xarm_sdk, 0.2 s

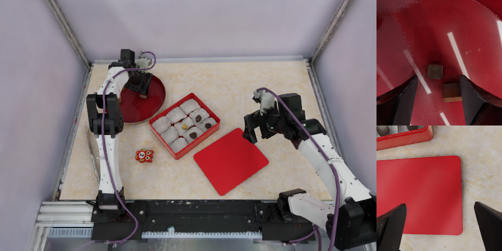R 266 -197 167, 53 46 -71, 54 -83 -14, 88. L 558 277 25, 42 -19 -89, -41 -91 0, 57. Camera -158 16 959, 49 3 -87, 1 -100 -3
right.set_servo_cartesian([265.5, -197.4, 167.0, -168.5, -43.8, 24.7])
right.set_gripper_position(842)
left.set_servo_cartesian([558.2, 276.7, 25.2, 179.7, -27.6, -23.9])
left.set_gripper_position(539)

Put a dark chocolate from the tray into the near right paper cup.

right.set_servo_cartesian([265.4, -197.2, 167.1, -168.5, -43.8, 24.8])
right.set_gripper_position(848)
left.set_servo_cartesian([565.0, 273.2, 17.0, 178.7, -29.0, -24.4])
left.set_gripper_position(542)
